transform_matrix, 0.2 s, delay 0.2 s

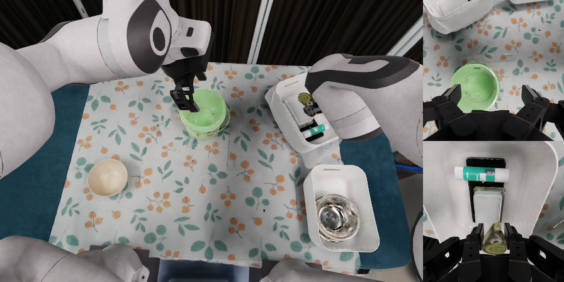R 498 -288 142, 34 21 -92, -51 86 0, 29. L 429 52 280, -5 -35 -93, -99 11 1, 85. Camera 80 7 838, 37 1 -93, 8 -100 2
right matrix: -0.786 -0.514 0.344 0.498 -0.471 0.858 0.206 -0.288 -0.401 0.000 -0.916 0.142; gripper: 0.029
left matrix: -0.097 -0.994 -0.049 0.429 -0.929 0.108 -0.354 0.052 0.357 0.011 -0.934 0.280; gripper: 0.085

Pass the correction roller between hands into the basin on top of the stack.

right matrix: -0.818 -0.464 0.340 0.524 -0.426 0.886 0.185 -0.288 -0.387 0.007 -0.922 0.095; gripper: 0.000
left matrix: -0.107 -0.993 -0.040 0.426 -0.936 0.115 -0.334 0.069 0.336 0.002 -0.942 0.283
